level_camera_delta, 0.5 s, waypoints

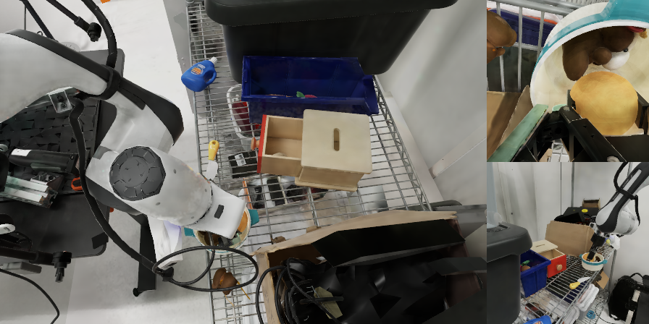R -29 672 195, 30 95 10, -34 1 94, 55. Camera 713, -1 89 45, 100 1 0

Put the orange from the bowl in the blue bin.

R505412540504468497459
